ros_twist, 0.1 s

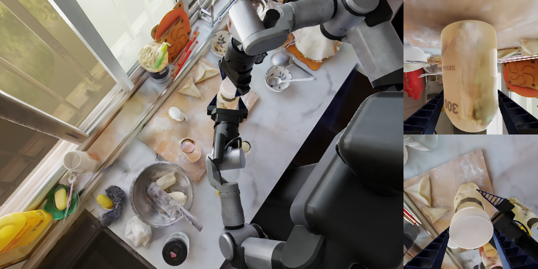R 415 -117 220, -3 5 -100, -94 35 5, 72. L 414 -117 118, 45 -79 -41, 87 50 0, 86. Camera 296 225 1039, 12 -17 -98, -81 -58 0

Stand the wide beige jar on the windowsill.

right_twist: {linear: {x: -0.015, y: -0.016, z: -0.021}, angular: {x: 0.11, y: -0.14, z: -0.01}}
right_gripper: {position: 0.031}
left_twist: {linear: {x: 0.000, y: 0.000, z: 0.000}, angular: {x: 0.00, y: 0.00, z: 0.00}}
left_gripper: {position: 0.045}
